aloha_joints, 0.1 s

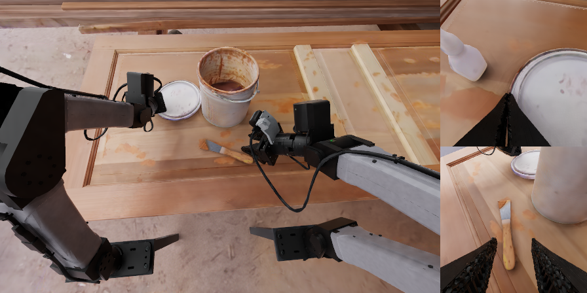R joints 11 76 32 -9 -35 -31, 277 -117 87, 38 65 -66, 82 -56 -9, 51. L joints -13 120 63 11 -17 -16, 501 202 18, 72 12 -68, 17 -98 1, 3. Camera 67 1 558, 40 -6 -92, -8 -100 3
[-0.222, 2.088, 1.107, 0.196, -0.290, -0.288, 0.04, 0.195, 1.320, 0.552, -0.152, -0.618, -0.536, 0.54]

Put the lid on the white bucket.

[-0.223, 2.102, 1.100, 0.194, -0.297, -0.282, 0.00, 0.313, 1.305, 0.600, -0.284, -0.491, -0.629, 0.53]
